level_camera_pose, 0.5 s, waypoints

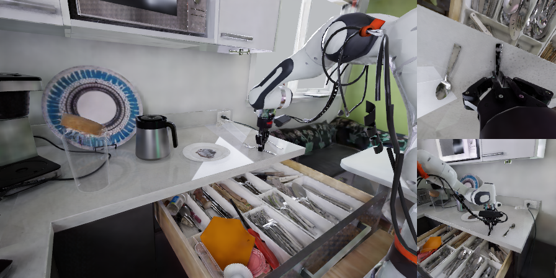R 286 369 960, 0 100 0, -60 0 -80, 17. Camera 382, 1 32 95, 100 -4 0
R571592490500600500440500420017

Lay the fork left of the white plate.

R571592490500600500441500420000
